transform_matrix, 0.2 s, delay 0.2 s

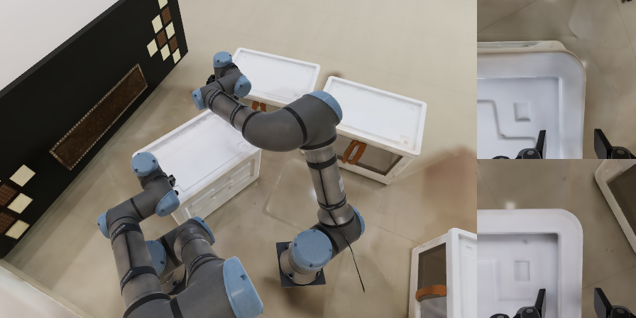R 687 -12 301, 0 -1 -100, 58 -81 1, 50. L 276 266 301, 13 10 -99, -58 82 0, 50. Camera -192 -31 1280, 53 -2 -85, -6 -100 -2
right matrix: 0.813 0.582 0.000 0.687 0.582 -0.813 -0.006 -0.012 -0.004 0.005 -1.000 0.301; gripper: 0.050
left matrix: -0.807 -0.576 0.130 0.276 -0.568 0.818 0.095 0.266 -0.161 0.003 -0.987 0.301; gripper: 0.050

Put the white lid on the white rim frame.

right matrix: 0.815 0.580 -0.002 0.686 0.580 -0.815 -0.006 -0.011 -0.005 0.004 -1.000 0.316; gripper: 0.051
left matrix: -0.808 -0.574 0.129 0.275 -0.567 0.819 0.093 0.265 -0.159 0.002 -0.987 0.317; gripper: 0.051
